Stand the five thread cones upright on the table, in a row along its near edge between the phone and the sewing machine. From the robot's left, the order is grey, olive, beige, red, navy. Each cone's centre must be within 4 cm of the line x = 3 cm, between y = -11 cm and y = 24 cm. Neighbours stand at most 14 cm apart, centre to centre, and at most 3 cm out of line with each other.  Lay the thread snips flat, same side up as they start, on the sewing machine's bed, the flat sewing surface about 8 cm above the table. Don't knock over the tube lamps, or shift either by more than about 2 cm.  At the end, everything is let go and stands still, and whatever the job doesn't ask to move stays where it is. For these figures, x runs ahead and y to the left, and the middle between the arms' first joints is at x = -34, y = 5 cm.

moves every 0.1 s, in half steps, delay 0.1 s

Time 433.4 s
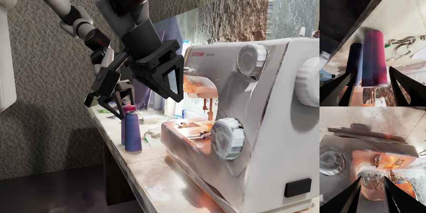C511 R508518362547584527452499587039e430415331 L478542425548585480540499592060e414460503

hold
L494478505
L488452507
L521432497
L563424492
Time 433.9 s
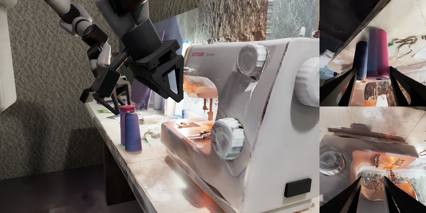C511 R508518362547584527452499587039e430415331 L475537423546586478540502592061e415458504

L573428482
L555442472
L523474484
L509490497
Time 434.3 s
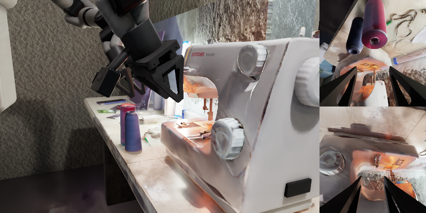C511 R508518362547584527452499587039e430415331 L487525421547586479539501592061e420454501

L503496499
L503496499
L502496501
L503496499
L503496499
L503496499
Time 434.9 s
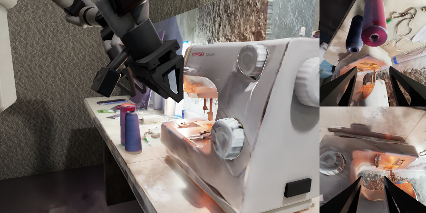C511 R508518362547584527452499587039e430415331 L487525420547586479540501592061e420453500

hold
hold
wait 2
L510506517500496500500e498498503
L537518564497486498500e485494514
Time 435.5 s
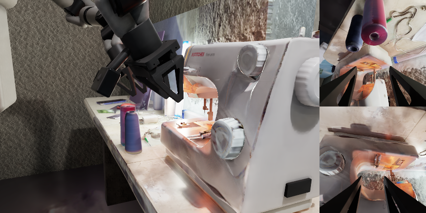C511 R508518362547584527452499587039e430415331 L487525421547586480539500592061e420453501

L568532631493472496500e470490530
L589542711495460489500e452482545
L583540769496454485500e441478552
L558526796498458482500e435474550
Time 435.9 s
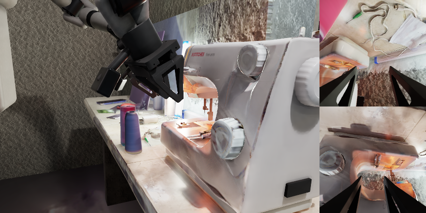C511 R508518362547584527452499587039e430415331 L501530447555582485521504598061e415451505

L531506799503464478500e435472545
L500494773507472478500e441474537
L481484719508480484500e450478527
L479486638507490490500e467486516
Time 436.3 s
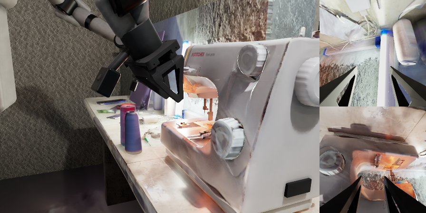C511 R508518362547584527452499587039e430415331 L508531501568573500498502600061e405446513

L487494559503498495500e484494509
L492502512
L494502501
L494502501
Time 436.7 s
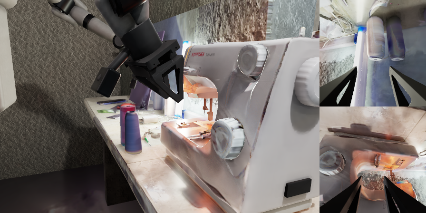C511 R508518362547584527452499587039e430415331 L506529514570571504495500600061e401444515

L496502502
L495502504
L495500504
L497500505
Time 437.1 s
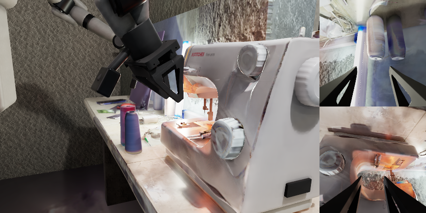C511 R508518362547584527452499587039e430415331 L506529514571571503495500600061e401444515

hold
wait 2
L511522498502494501500
L521540497501490503500
L526548491499490502500
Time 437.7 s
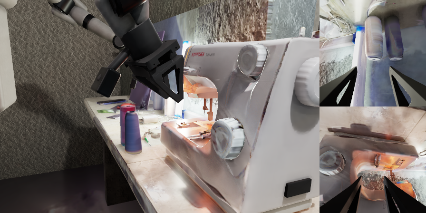C511 R508518362547584527452499587039e430415331 L507530515570571506493499600061e402445514

L517532482
L516524487500496500500
L518520495
L518522491500496500500
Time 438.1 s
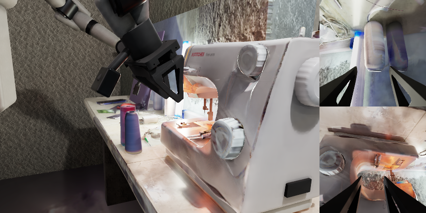C511 R508518362547584527452499587039e430415331 L510536515570571508489499599061e405450513

L513522487497496501500
L512518489
L511514491500496500500
L511512491
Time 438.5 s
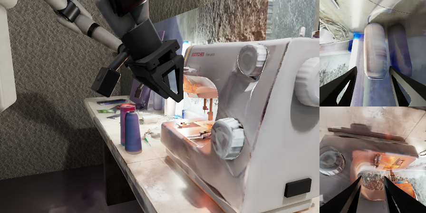C511 R508518362547584527452499587039e430415331 L511540515569572510487499599061e408453511

L512512489
L512512493500498500500
L511512491
L508508488
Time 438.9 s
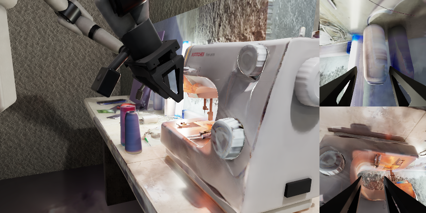C511 R508518362547584527452499587039e430415331 L512542515569572511486499599061e409454510

L505506489
L506504492
L506502492
L506502492
L506502492
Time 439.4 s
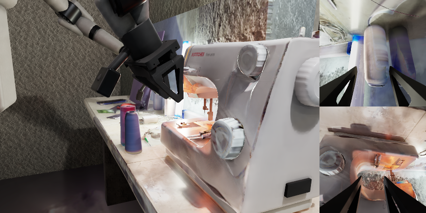C511 R508518362547584527452499587039e430415331 L513542514569572511486499599061e409455510

L503502495
hold
hold
hold
L497502508498498499488
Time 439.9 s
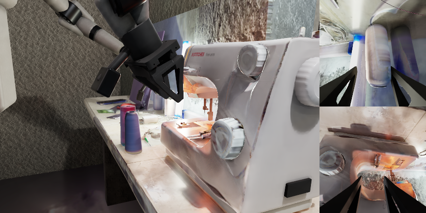C511 R508518362547584527452499587039e430415331 L513542513569572511486499599061e410455510

L496500517500498500488
L494500515500500500460
L496498509500500500460
L497498505500500500460
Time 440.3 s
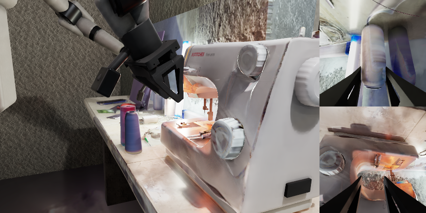C511 R508518362547584527452499587039e430415331 L513543515569571512485499599041e410456510

L497498505500500500460
L498498503500500500460
L490482508
L479466513
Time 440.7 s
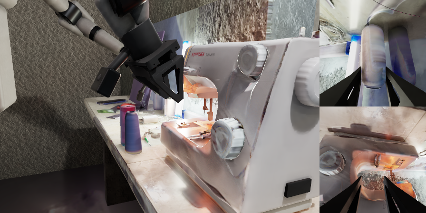C511 R508518362547584527452499587039e430415331 L513542515569571511485499599041e409455510

L468444515
L465422520
L464412517
L462414513
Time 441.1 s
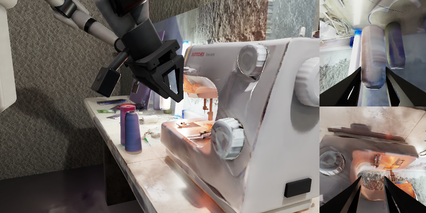C511 R508518362547584527452499587039e430415331 L507532515569572510486500599041e403447514

L466432511
L473444511
L483470510
L490490508
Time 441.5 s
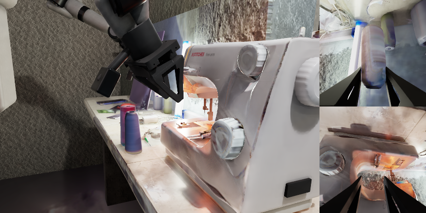C511 R508518362547584527452499587039e430415331 L502520515569571511485499599041e396438517

L494500505
L495500504
L496498502
hold
